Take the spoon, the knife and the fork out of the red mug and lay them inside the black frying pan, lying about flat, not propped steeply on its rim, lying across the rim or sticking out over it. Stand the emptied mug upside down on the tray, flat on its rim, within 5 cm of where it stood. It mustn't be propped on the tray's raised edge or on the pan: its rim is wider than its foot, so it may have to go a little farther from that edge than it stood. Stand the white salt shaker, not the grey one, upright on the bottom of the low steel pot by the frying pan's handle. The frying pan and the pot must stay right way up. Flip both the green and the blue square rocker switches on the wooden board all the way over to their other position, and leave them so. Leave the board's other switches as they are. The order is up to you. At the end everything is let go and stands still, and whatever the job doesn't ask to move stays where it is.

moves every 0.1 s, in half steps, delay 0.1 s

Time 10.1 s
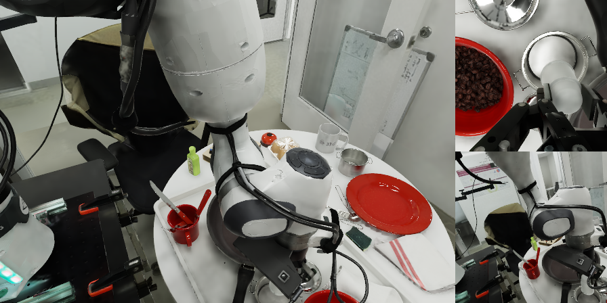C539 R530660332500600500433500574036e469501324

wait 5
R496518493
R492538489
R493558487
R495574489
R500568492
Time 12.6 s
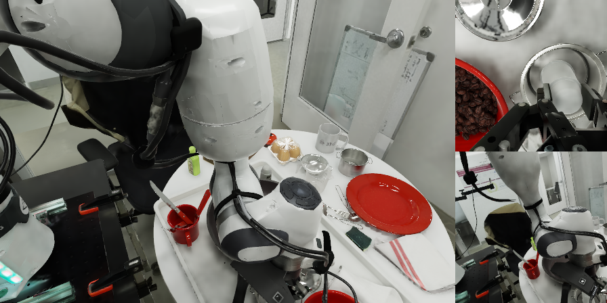C539 R529674330500600500433500574036e475512324

hold
hold
hold
R499500501500502500517
R499500501500502500517
R499500501500502500517
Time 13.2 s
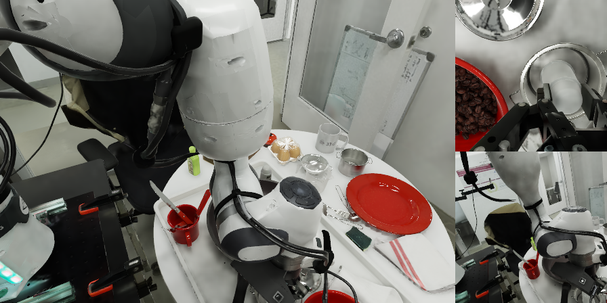C539 R529674330500600500433500574039e475512324

R499500501500502500511
hold
hold
hold
hold
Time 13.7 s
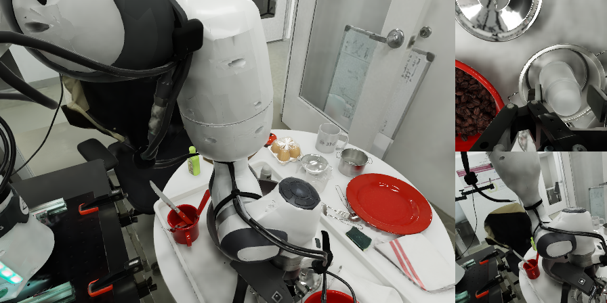C539 R529674331500600500433500574053e475512324

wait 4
R500470500
R500442500
R474420514496494504500
R443406527491488508500
R389410554483476514500
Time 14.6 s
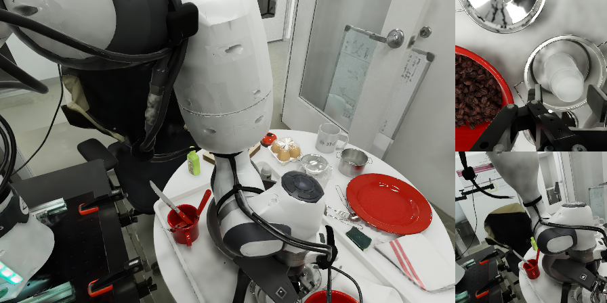C539 R531670331501600500433501574053e473509326

R351420573477466517500
R324428586474460519500
R314434587471458519500
R315434581471458519500
R319434574471458519500
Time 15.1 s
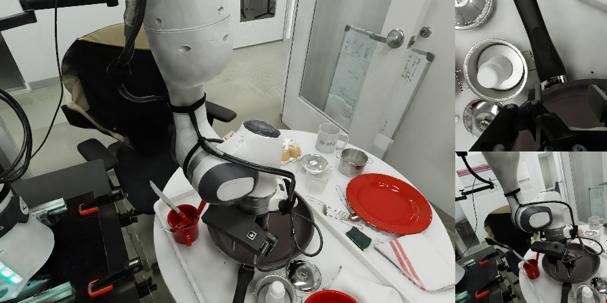C539 R508659347495599486418504557053e462495344

R323434570471460519500
R329434567471460519500
R346438559474462516500
R363442551476464515500
R395452535480472511500
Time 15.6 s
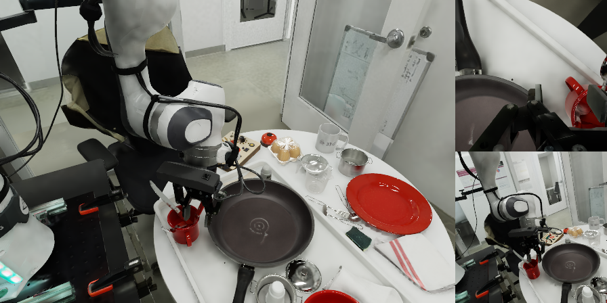C539 R478651364490594467406502534053e445486361

R417460524486478508500
R449470507491486505500
R470478492494492506500
R483482486496496504500
R489484486
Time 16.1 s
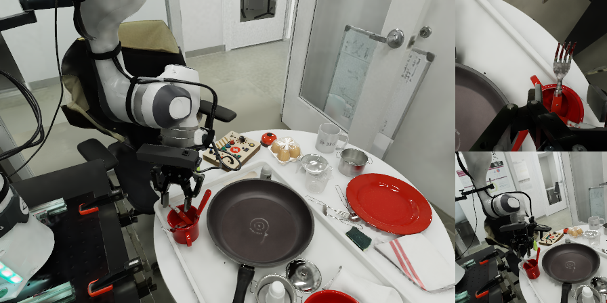C539 R467648370491591460403501523053e437482365

R490486487
R490486487
R492486491
R494488494
R497492497
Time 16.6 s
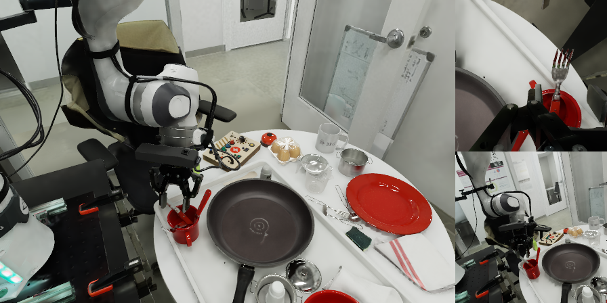C539 R466646369491590458403500522053e437481364

R499498499
hold
R499504501
R500504503
R500504503
R501504501
R501504501
R501504501
R501504501
R501504501
R496524487
R489542474500496500500
R488564464
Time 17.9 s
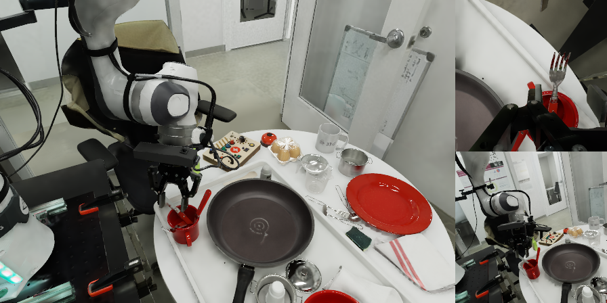C539 R465646368490590458402499522053e437481363

R488578459
R494578462
R496574467
R503552480
R509534492
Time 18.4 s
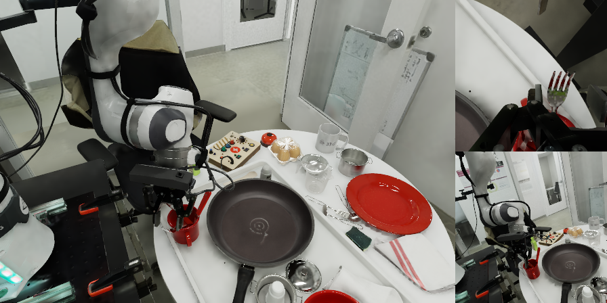C539 R461657361489590458402498521053e442488368

R514518500
R515510505500498494500
R515506505500498494500
R514506503
R511506503
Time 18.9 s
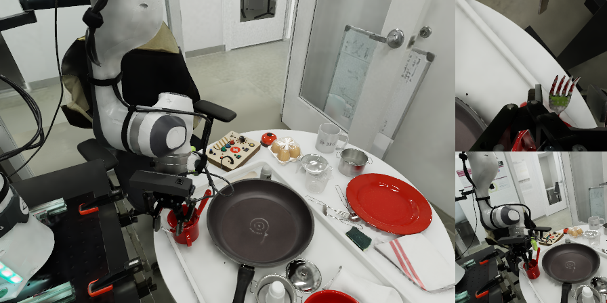C539 R462659361490590458402498520053e444491370

R507506502
R503504500
hold
hold
hold
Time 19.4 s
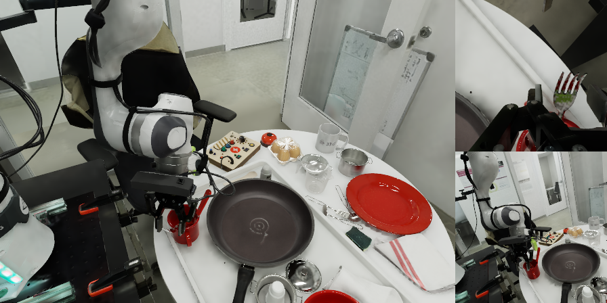C539 R463660361491590458402500520053e443492371

hold
hold
R500498500500500500460
R500498500500500500460
R500498500500500500460
R500498500500500500460
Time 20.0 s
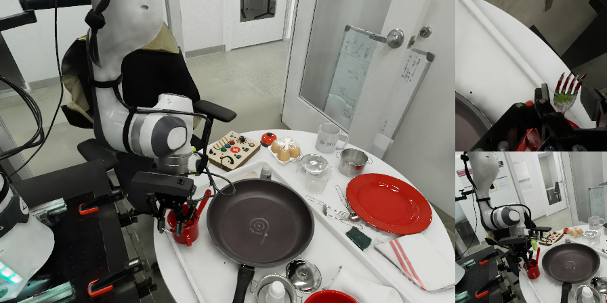C539 R463660361491590458402500520035e443492371

R500498500500500500469
R500498500500500500476
R500498500500500500476
R500498500500500500476
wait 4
R496480487
R495460474
R491440462
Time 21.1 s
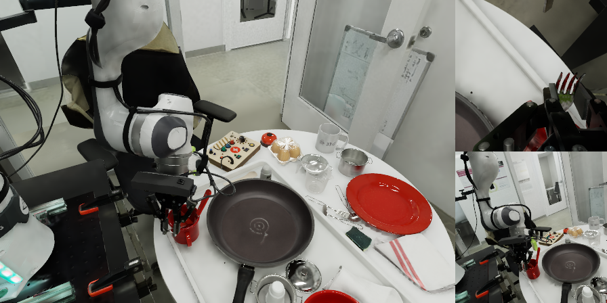C539 R463660360492590458402500520024e443491371

R484424452
R480406453508500500490
R478392457516500499490
R485378467527496499490
R495368477537494498490
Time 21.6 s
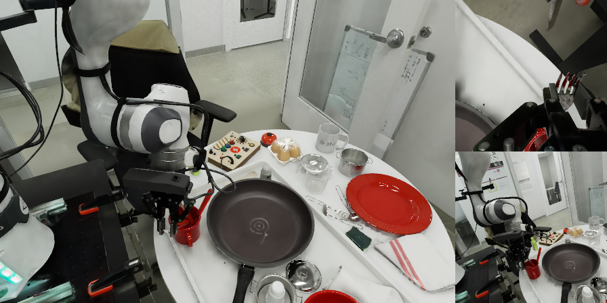C539 R464649354493592460402502521024e438481362

R534372501541482502490
R570380518540474504490
R607404539537464506490
R625428549532458508490
R636472558529454510490
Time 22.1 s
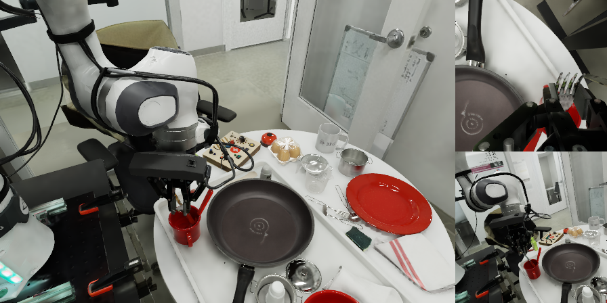C539 R476629356497598481400499509024e429468342

R646508562527452510490
R649552562525452512490
R650586561524450513490
R646618562525452515490
R644634564528452515490
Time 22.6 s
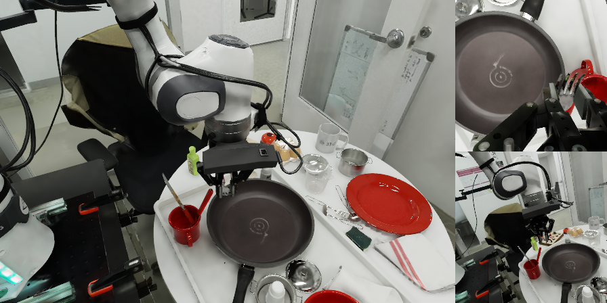C539 R502628366498600497402497480024e439473341

R642646566529452516490
R640650568531452515490
R637650571532454513490
R637648573535456513490
R619642566531462512490
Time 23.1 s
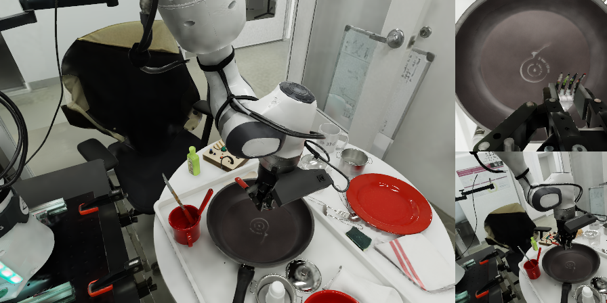C539 R526650374491599509413496451024e464496339

R602638557527468510490
R568632542521478507490
R542628535515486505490
R522606526513492504490
R512584521510496504490
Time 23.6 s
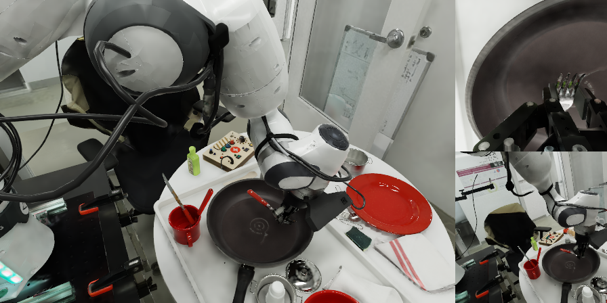C539 R539672380485597517421498439024e477522337

R511560517508496503490
R508546514507496502490
R505530514507496502490
R503520514507496502490
R500514514506496503490
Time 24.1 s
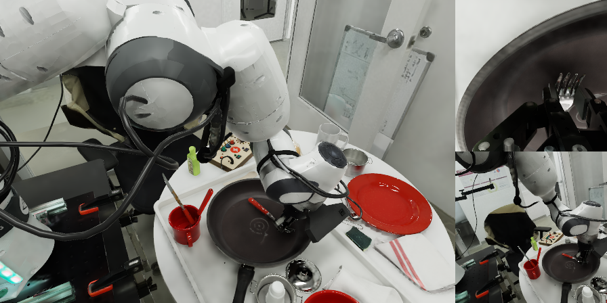C539 R541681380485597518421499438024e479532337

R498510513506496503490
R496510513506498503490
R496510513506498503490
R496510510506498503490
R497506506506498503490
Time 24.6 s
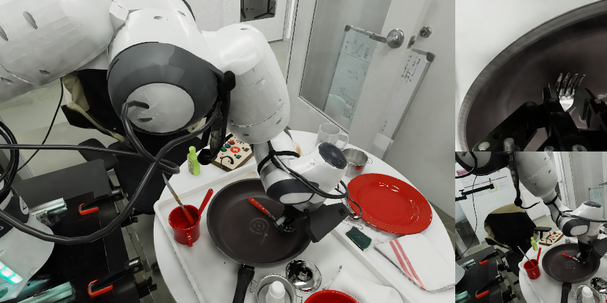C539 R541682382484597518422499437024e479533337

R500502503
hold
hold
hold
R497498503
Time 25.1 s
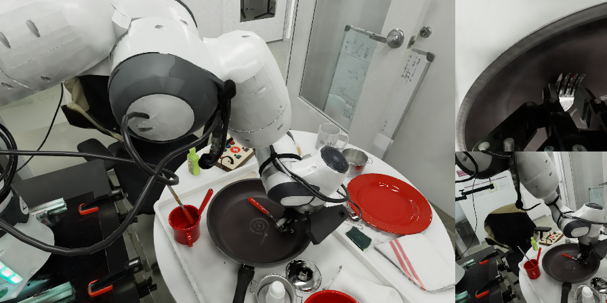C539 R541683382483596520423500437024e479534336

R497498503
hold
hold
hold
hold
R499500499500500500518
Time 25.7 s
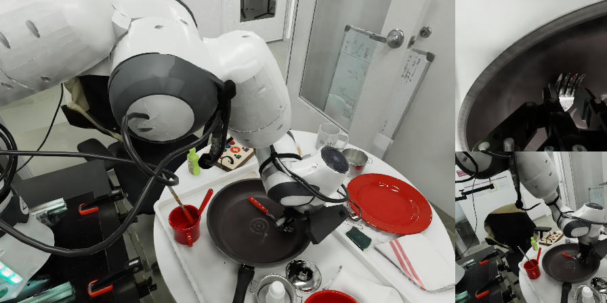C539 R541683382483596521422500437024e479534336

R499500499500500500518
R499500499499500499518
R497500497497500500510
hold
hold
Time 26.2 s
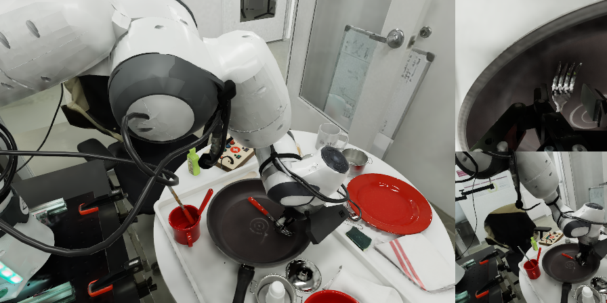C539 R541683382483596521422500437042e479534336

hold
hold
hold
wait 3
R500468497
R500440500
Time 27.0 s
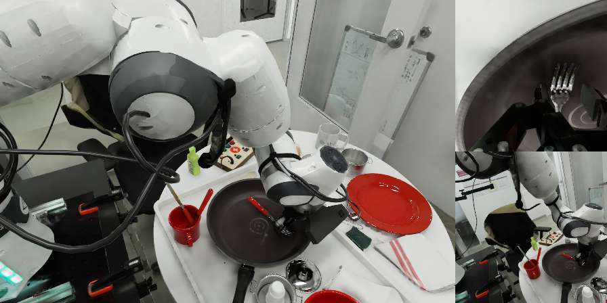C539 R541683382483597520423500437041e479533337

R482404498499520501500
R460376499496536501500
R422356497494568503500
R391346496490592501500
R364342492487606501500
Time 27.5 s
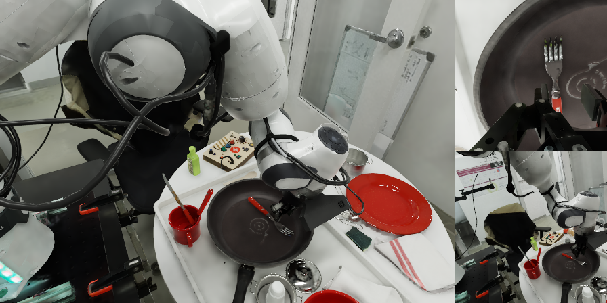C539 R538668383487597522411498455041e475519337

R350342486484612501500
R341348481484616501500
R336354480483618500500
R331380480483618500500
R331406483484616498500
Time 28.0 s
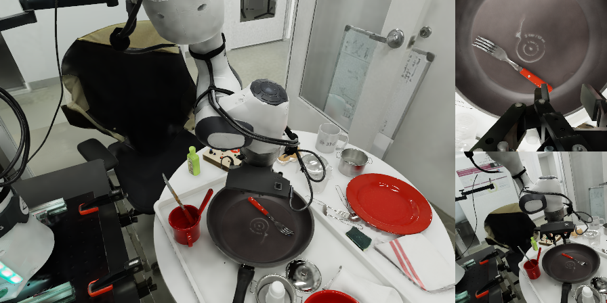C539 R514645384499598518404494526041e458489344

R340448487486606497500
R357484490489596497500
R393506492492576497500
R424516493494558497500
R463510496497534497500
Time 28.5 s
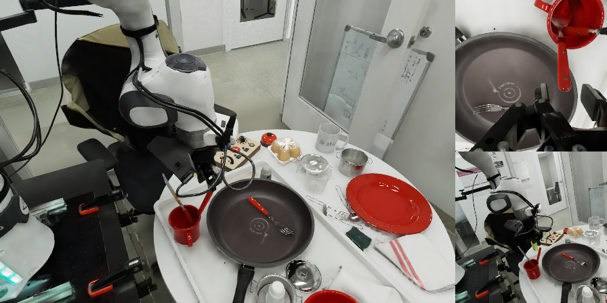C539 R485638382506600507438498578041e438477355

R492504500499518496500
R507502507500508497500
R510500510
R510500513
R507500516
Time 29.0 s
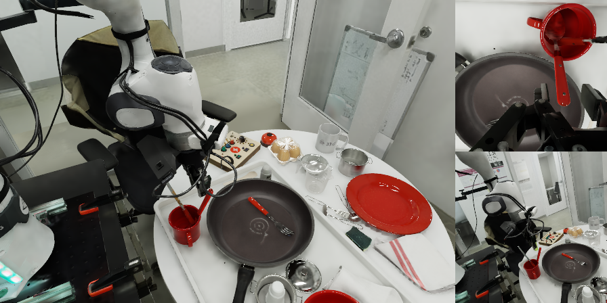C539 R482639380507600505447500585041e436477357

R508500514
R508500511
R508502509
R506502506
R503504503
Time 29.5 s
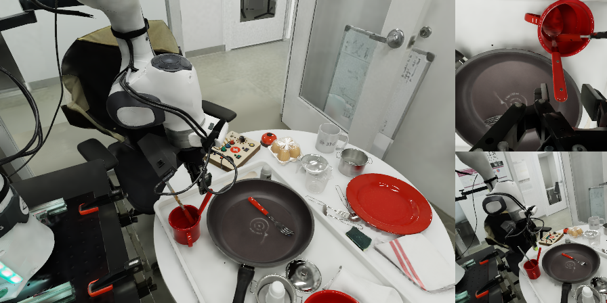C539 R482639381508599506447500585041e436477357

R500506500
R499506499
R499504499
hold
hold
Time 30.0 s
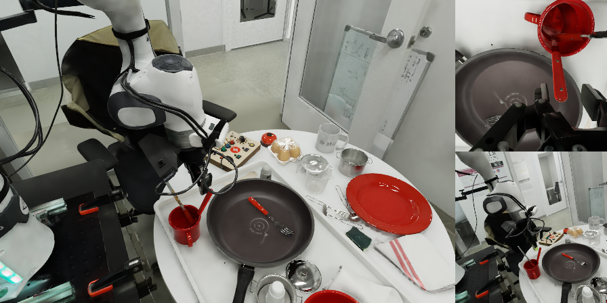C539 R482639381508600505447500585041e437478358

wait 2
R503520506500496500500
R505542511500492500500
R507564516500488500500
R510580513500486500500
R513586510501488501500
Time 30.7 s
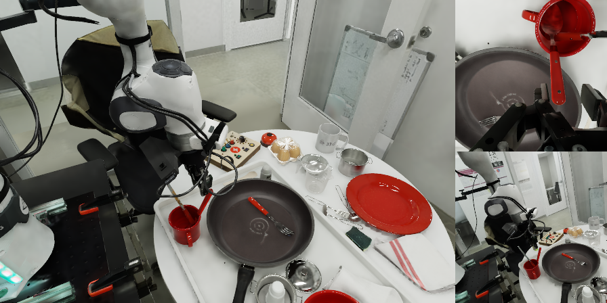C539 R482643383509599505446501584041e441481359

R514588506501492501500
R514576506501494501500
R513566507501494501500
R508542509501494501500
R507524507503494500500
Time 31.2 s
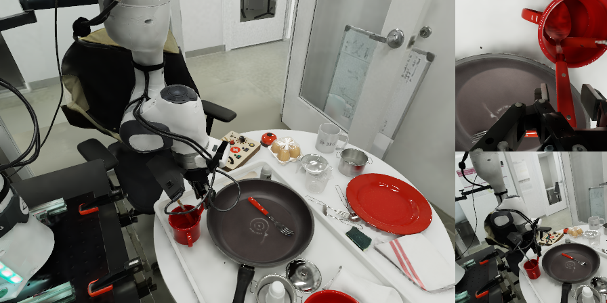C539 R484657383509600505444501583041e452493362

R506508506503494500500
R504500504503494500500
R503498503503494500500
R503498503501494501500
hold
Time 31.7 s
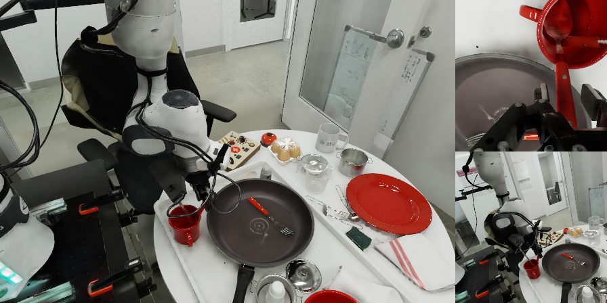C539 R484659384509599505444501583041e454495362

hold
hold
hold
hold
hold
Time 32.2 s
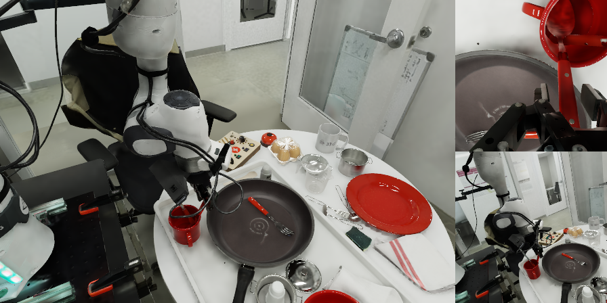C539 R485659384509599505442501582041e455495362

hold
hold
hold
hold
hold
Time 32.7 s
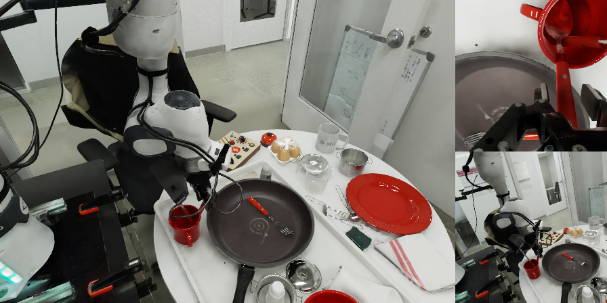C539 R484659384508600506442500581041e455495362

R501498499500500500460
R501498499500500500460
R501498499500500500461
R501498499500500500472
R501498499500500500481
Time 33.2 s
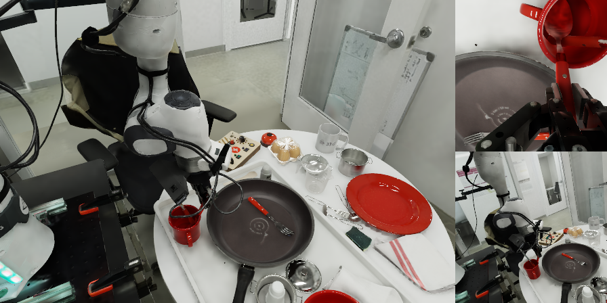C539 R484659384508600506442500581018e455495362

R501498499500500500483
R501498499500500500483
R501498499500500500483
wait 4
R499476499
R499454499
R499432499
R494414497
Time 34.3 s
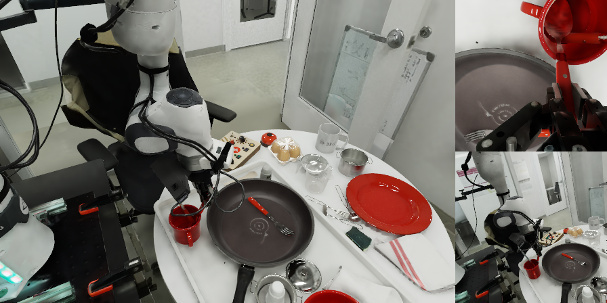C539 R486657385508600506442499582017e453493361

R492394500497500503490
R489380500494502506490
R504390493495518515490
R517406492497534523490
R544450474502558534490
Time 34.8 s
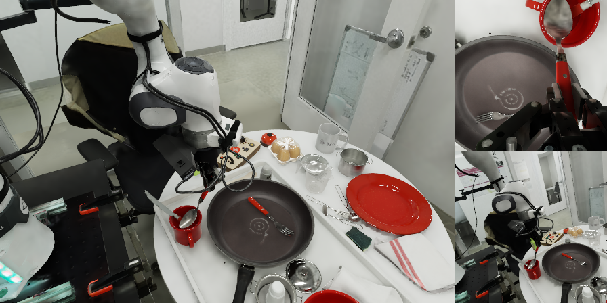C539 R488640384502600504443498582017e439480360

R573488458502576542490
R594526451502588548490
R606552451502594551490
R604582461503596552490
R598606469502596554490
